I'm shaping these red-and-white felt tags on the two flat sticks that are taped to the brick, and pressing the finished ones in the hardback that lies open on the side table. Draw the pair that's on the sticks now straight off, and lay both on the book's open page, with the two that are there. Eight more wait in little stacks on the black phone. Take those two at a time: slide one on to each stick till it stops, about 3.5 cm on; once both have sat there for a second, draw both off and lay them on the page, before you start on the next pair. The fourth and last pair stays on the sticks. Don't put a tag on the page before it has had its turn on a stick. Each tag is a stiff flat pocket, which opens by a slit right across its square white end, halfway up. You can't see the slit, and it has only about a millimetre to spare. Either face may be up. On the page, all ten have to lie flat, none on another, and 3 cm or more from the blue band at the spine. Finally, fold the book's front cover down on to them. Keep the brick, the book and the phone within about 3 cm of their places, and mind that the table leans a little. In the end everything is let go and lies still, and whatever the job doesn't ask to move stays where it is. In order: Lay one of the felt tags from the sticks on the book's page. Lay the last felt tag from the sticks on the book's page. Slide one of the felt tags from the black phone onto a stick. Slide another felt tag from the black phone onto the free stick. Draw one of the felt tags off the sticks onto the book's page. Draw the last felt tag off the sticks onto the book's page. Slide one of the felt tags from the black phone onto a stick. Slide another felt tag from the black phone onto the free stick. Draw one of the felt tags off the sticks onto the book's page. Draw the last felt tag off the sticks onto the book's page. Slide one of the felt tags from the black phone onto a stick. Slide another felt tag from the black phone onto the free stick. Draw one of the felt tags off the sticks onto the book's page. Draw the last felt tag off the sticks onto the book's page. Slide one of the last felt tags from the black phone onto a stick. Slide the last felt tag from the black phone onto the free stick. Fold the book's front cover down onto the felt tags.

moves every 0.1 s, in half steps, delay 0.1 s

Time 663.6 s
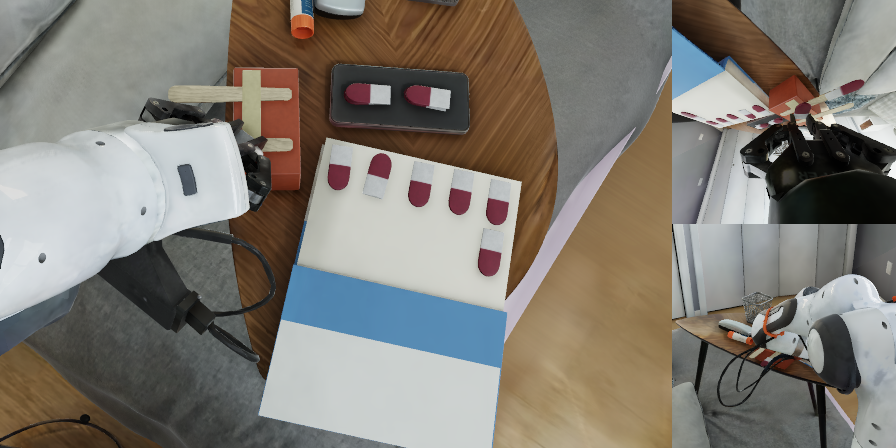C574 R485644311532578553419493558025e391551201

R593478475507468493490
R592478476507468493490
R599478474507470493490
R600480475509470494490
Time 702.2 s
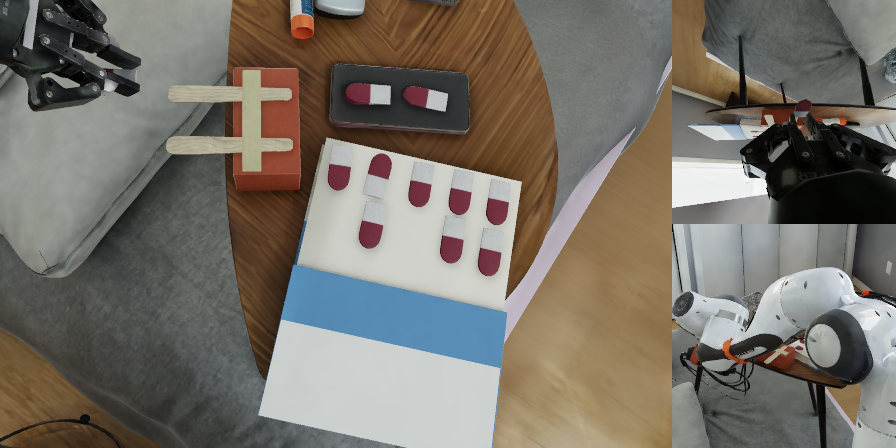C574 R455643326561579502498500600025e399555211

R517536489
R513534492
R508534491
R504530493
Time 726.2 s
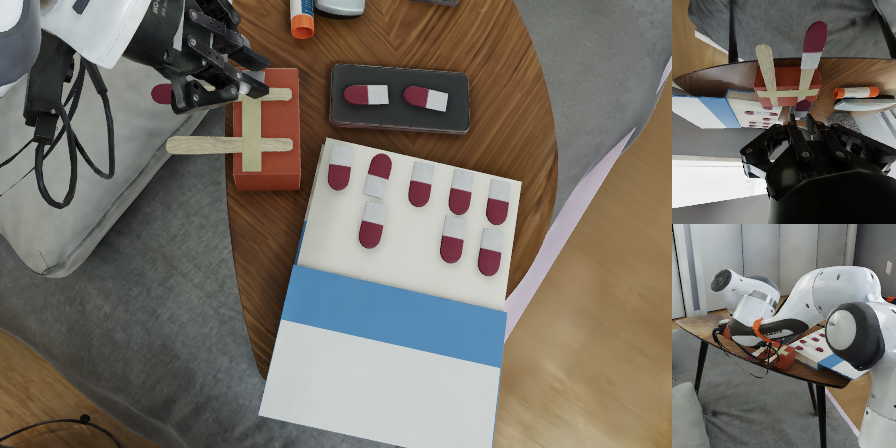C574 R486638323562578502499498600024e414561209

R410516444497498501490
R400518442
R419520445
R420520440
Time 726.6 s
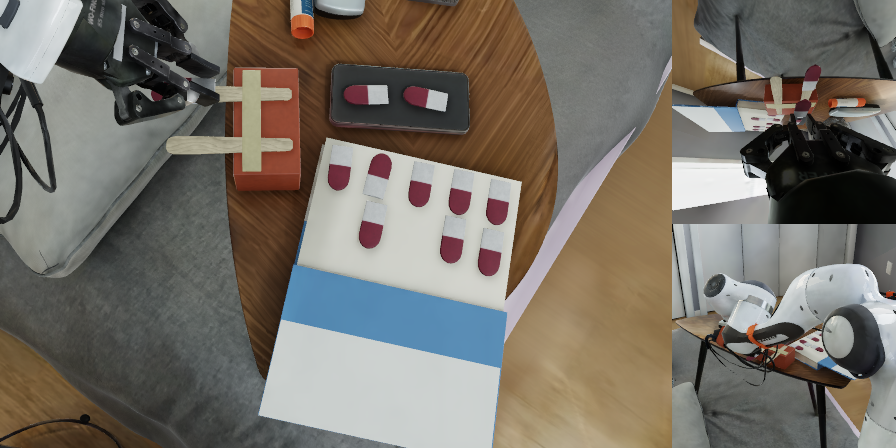C574 R473636320561579504497498600024e402555206

R416522438496500499490
R415524437
R442522438493500496490
R458534437492502490490e338498518
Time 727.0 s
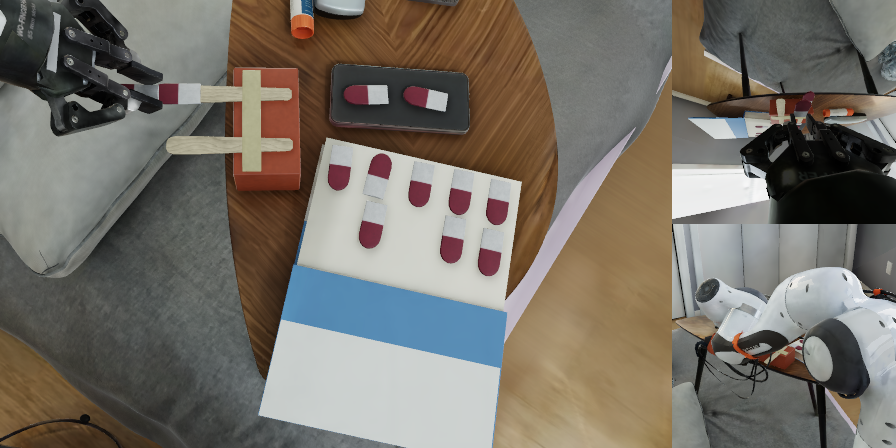C574 R461636318559581506496496600024e387551205

R471544443491502492490
R477554447493502496490
R491560456
R500562464
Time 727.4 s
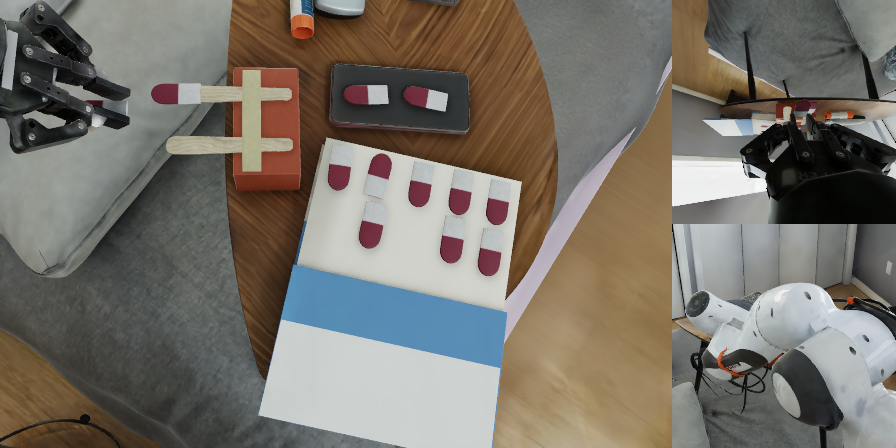C574 R455637314563577504496498600024e370551206

R506562468
R510562473498502506490
R511556476
R514550478
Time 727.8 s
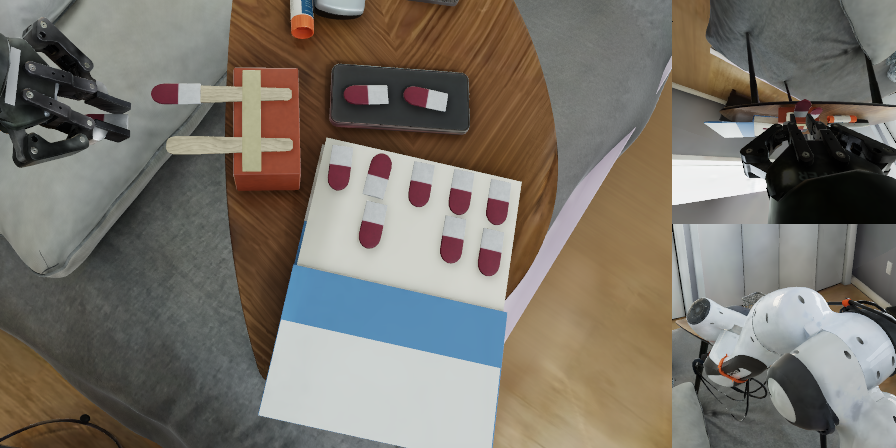C574 R455641313563577504496499600024e369551207

R518546480
R521544483
R518544483
R513540484
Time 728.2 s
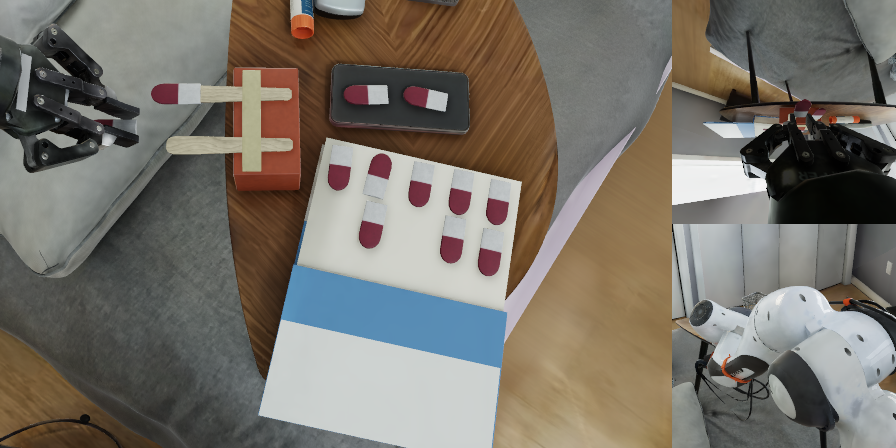C574 R456642312564577503496499600024e370551207

R509536487
R506534487
R503532488
R503530488
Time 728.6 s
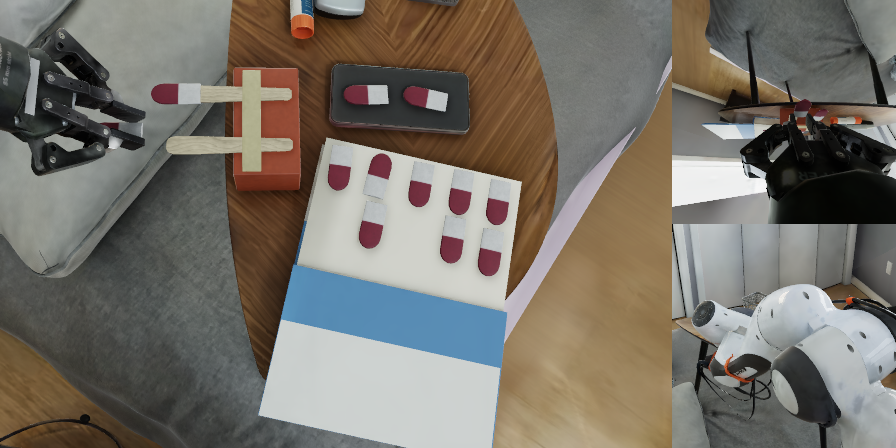C574 R457643312563578503496499600024e372551207

R503528488
R502524489
R501518491
R499510494
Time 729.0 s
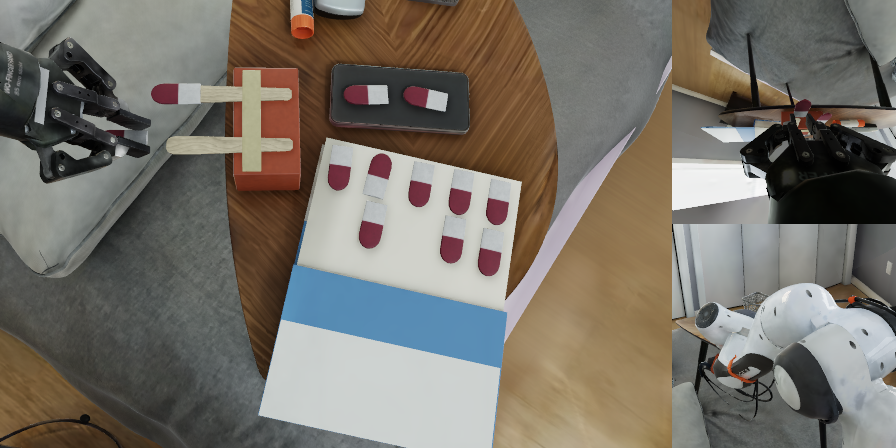C574 R458646311562579503496499600024e374551207

R498502499
R498498499
hold
hold
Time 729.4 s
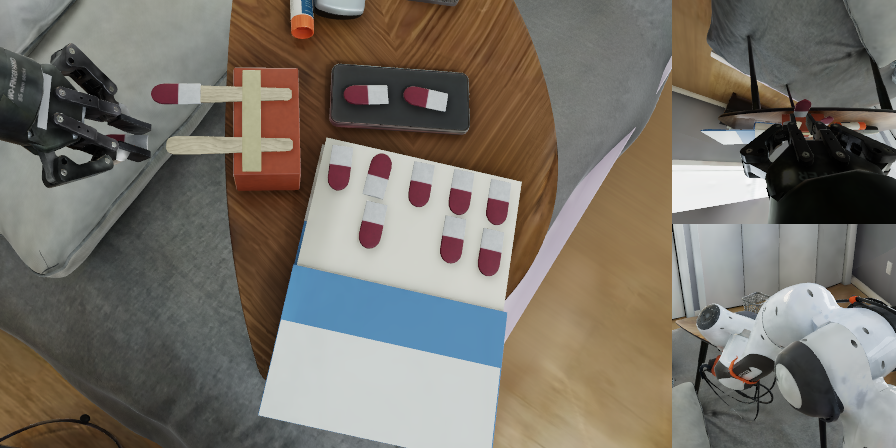C574 R458647311561579503496499600024e374551207

hold
hold
hold
hold
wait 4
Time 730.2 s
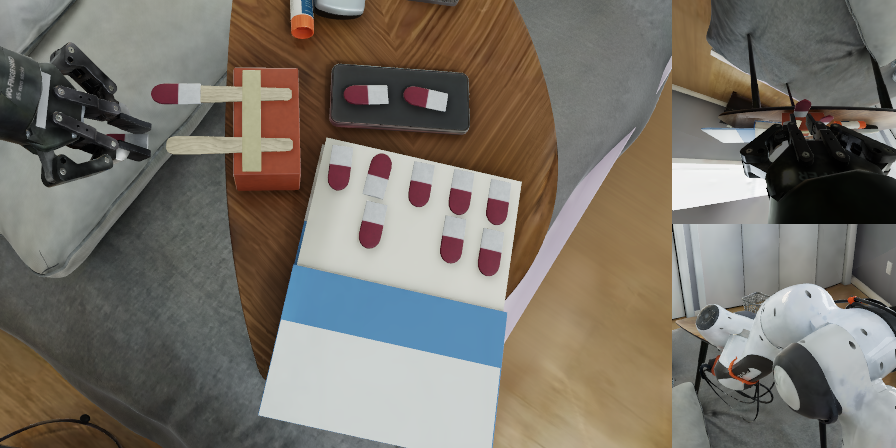C574 R458647310562578503496499600024e373551207

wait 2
R504502501
R511502502
R515502503
R519502503500498500490
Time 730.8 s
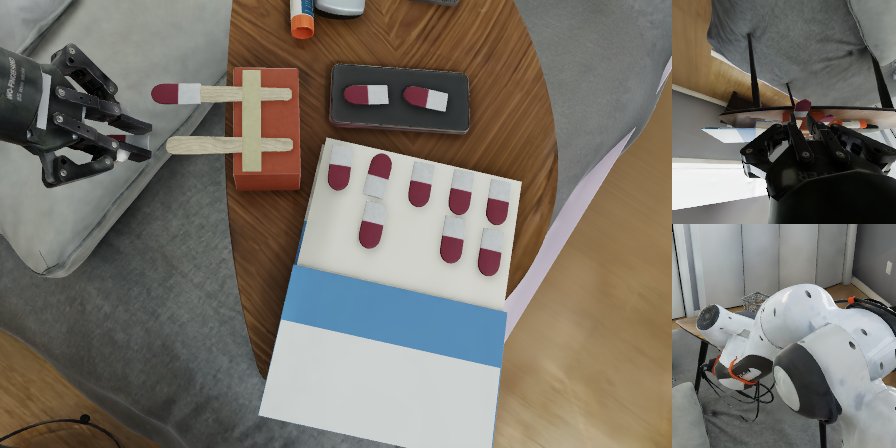C574 R458647310562578503496499600024e374551207

R522502507
R522500510
R517498511
R512492510
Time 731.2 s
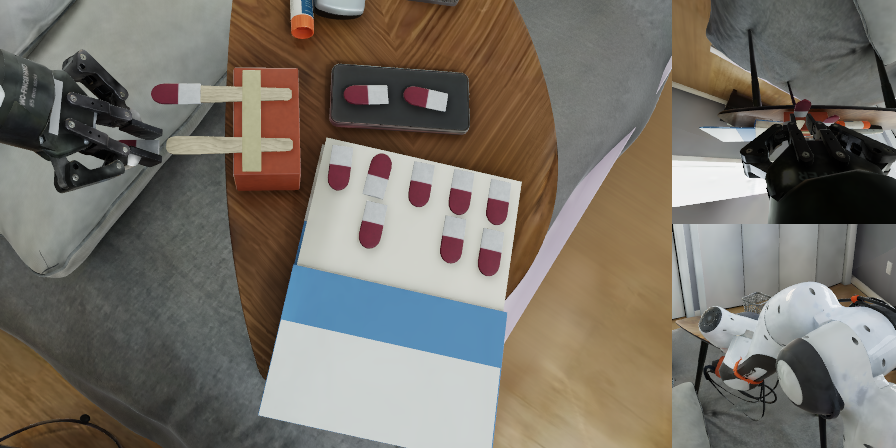C574 R461648310563578503495500600024e376551207

R509488508
R506486509
R506486506
R505488503e513500494
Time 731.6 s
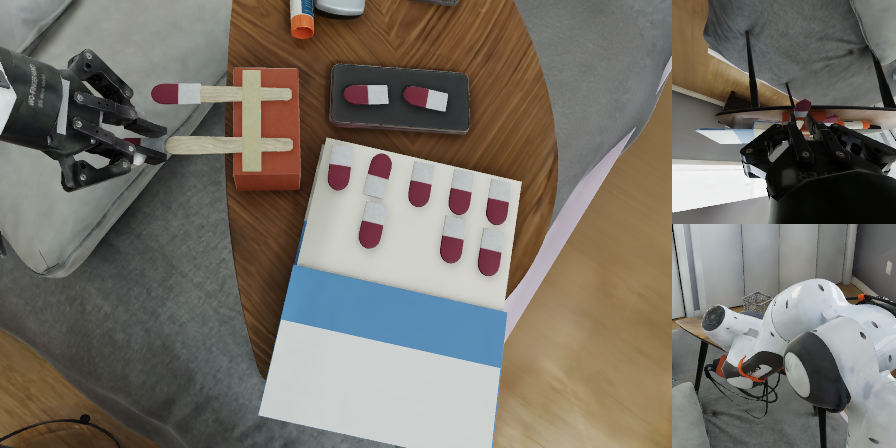C574 R461649310562578504495499600024e380551207

R505490503
R503494502
hold
hold
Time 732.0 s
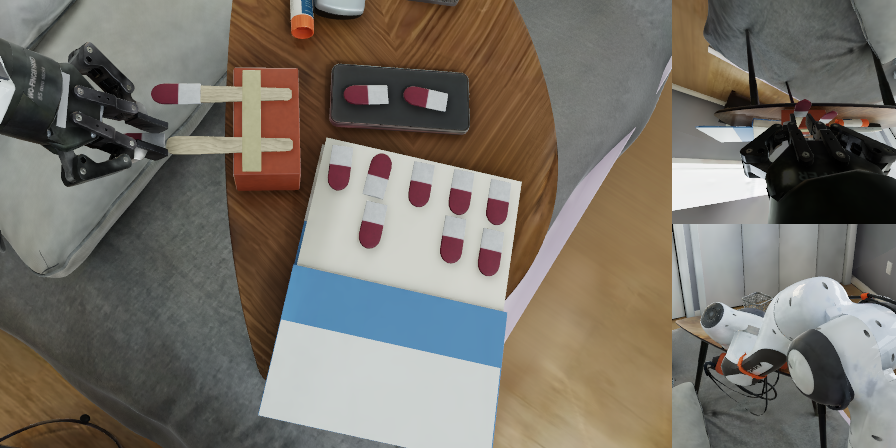C574 R462647311562578504495499600024e381551206

hold
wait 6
R502502497
R502504497
R502504497
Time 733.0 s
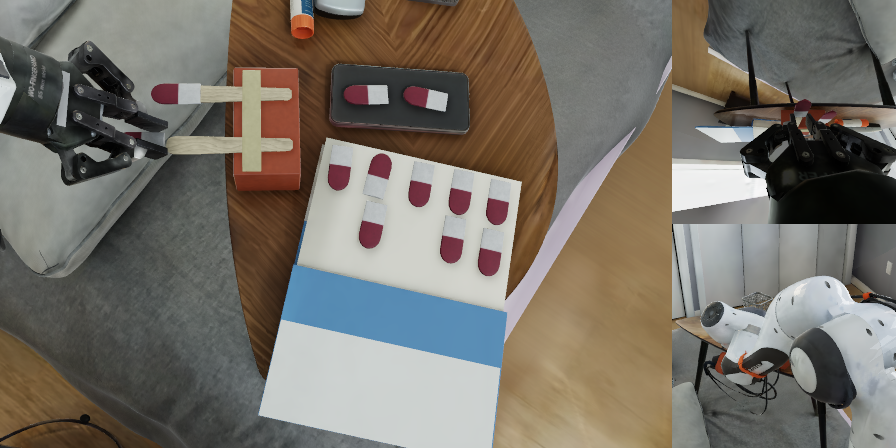C574 R462647311562579504495499600024e382551206

R502504497
hold
hold
hold
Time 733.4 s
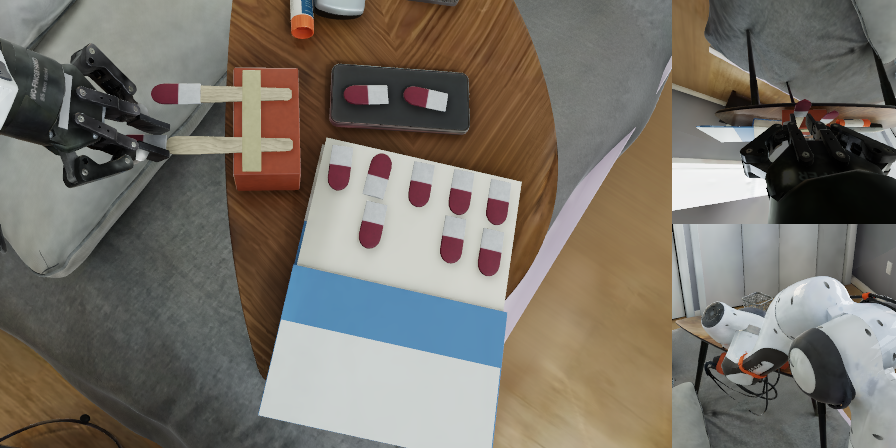C574 R462647310562578503496499600024e382551206

hold
hold
hold
hold
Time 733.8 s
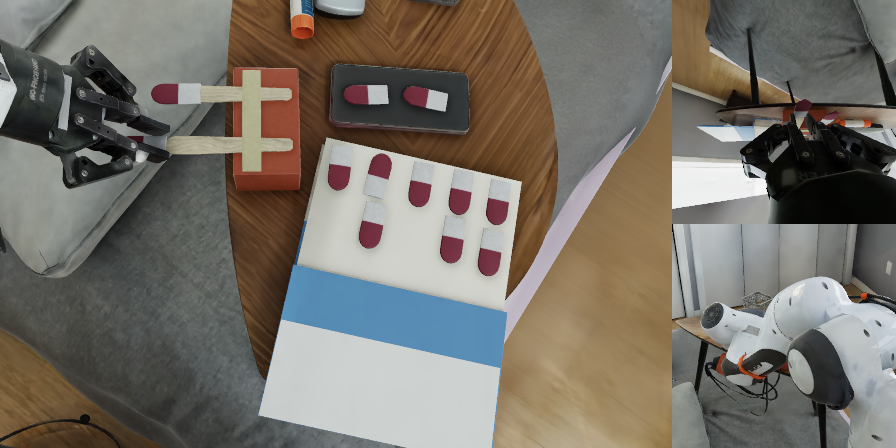C574 R462647310563578503496500600024e381551206

hold
hold
hold
R502500501
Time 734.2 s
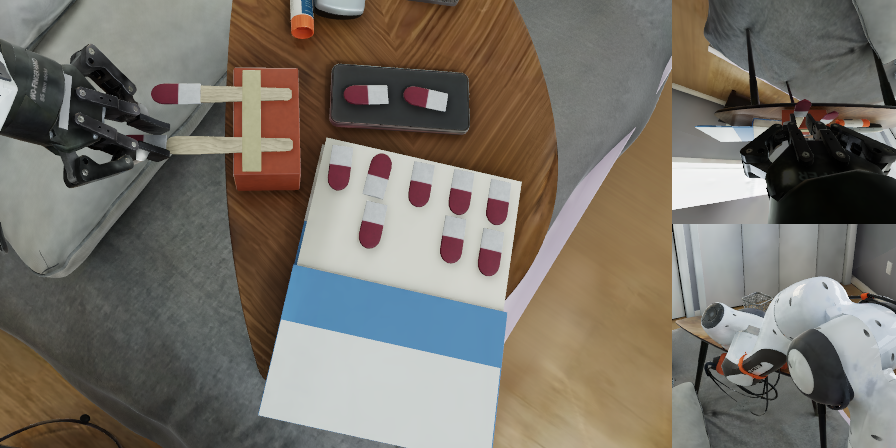C574 R462647311562578504495499600024e381551206

R504500501501498503490
R509500501e490502508
R509500501e485502512
R507500500
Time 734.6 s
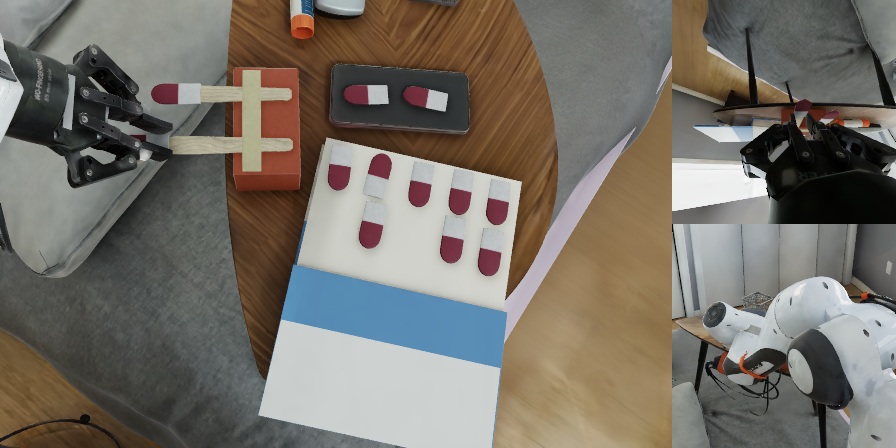C574 R463648311562579504494499600024e381551206

R504500501
hold
hold
hold
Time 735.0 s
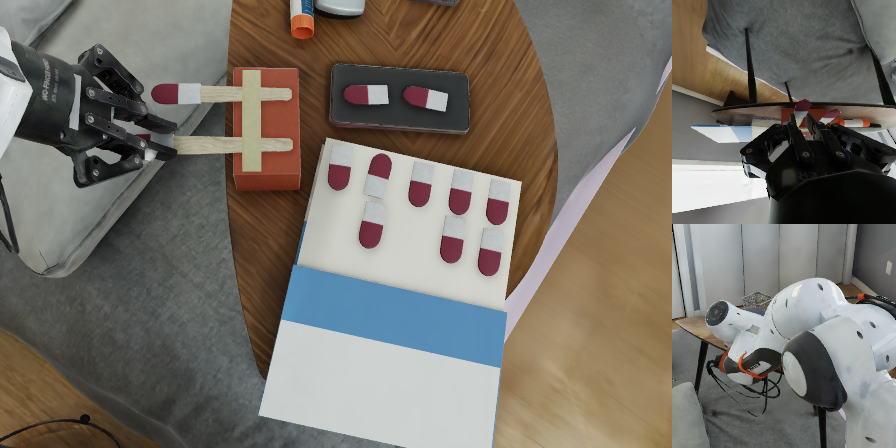C574 R464648311561579505494499600024e380551208

hold
hold
hold
hold
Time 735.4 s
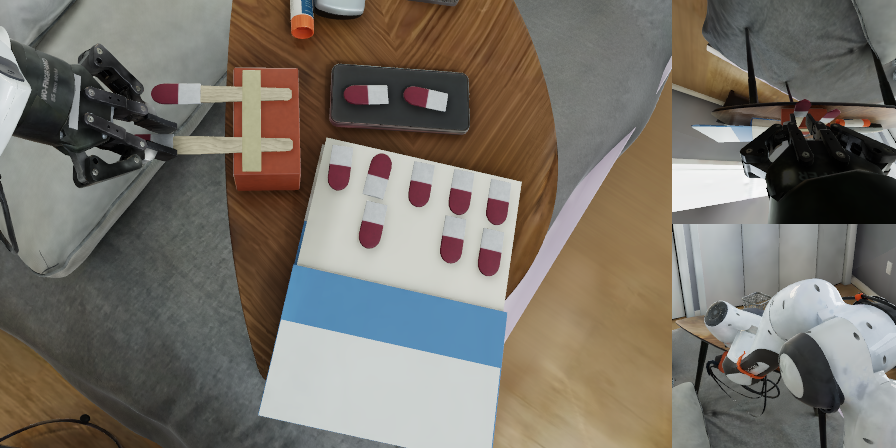C574 R464648311562579504494499600024e379551208

hold
hold
R509500501
R519500500
R519500500
